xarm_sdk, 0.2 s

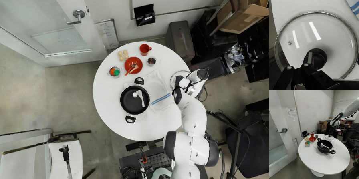R 589 -366 135, -1 0 -100, 49 87 -1, 75. Camera 470 65 1287, 17 -4 -99, -27 -96 -1
arm.set_servo_cartesian([589.2, -366.1, 135.4, -179.6, -0.6, 150.3])
arm.set_gripper_position(722)

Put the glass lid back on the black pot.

arm.set_servo_cartesian([610.1, -389.9, 115.1, -180.1, -0.3, 153.9])
arm.set_gripper_position(718)
